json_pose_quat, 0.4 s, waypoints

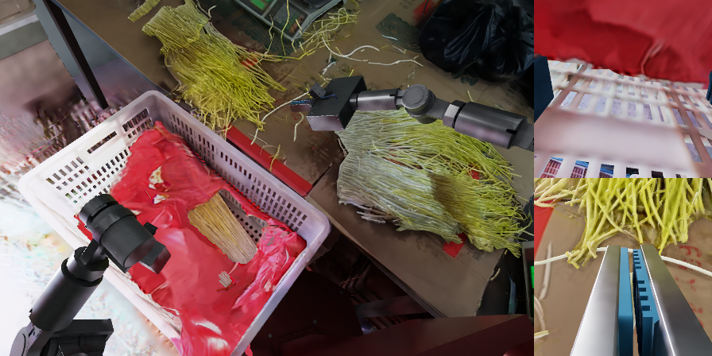R 637 -41 105, 54 53 -66, 69 -72 -1, 2. L 366 390 2, -1 0 -100, -69 -72 1, 74. Camera 172 258 760, 38 -23 -89, -26 -96 13
{"right": {"position": [0.637, -0.041, 0.105], "rotation": [0.160, -0.845, -0.338, -0.382], "gripper": 0.002}, "left": {"position": [0.366, 0.390, 0.002], "rotation": [0.002, 0.927, -0.375, -0.004], "gripper": 0.074}}

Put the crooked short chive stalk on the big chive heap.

{"right": {"position": [0.630, -0.080, 0.145], "rotation": [0.167, -0.837, -0.353, -0.383], "gripper": 0.001}, "left": {"position": [0.365, 0.392, 0.002]}}
